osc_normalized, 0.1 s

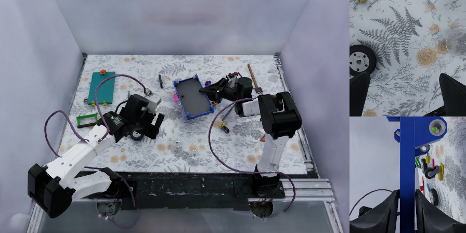R 420 -91 122, 54 82 -17, -11 -13 -99, 18. L 217 144 151, 53 -35 -78, -51 -86 4, 74. Camera -194 36 937, 50 1 -86, 0 -100 -1

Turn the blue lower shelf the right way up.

[-0.001, -0.001, -0.004, -0.002, 0.002, -0.003, 1.00, -0.026, -0.045, -0.005, -0.012, -0.029, -0.108, -0.60]
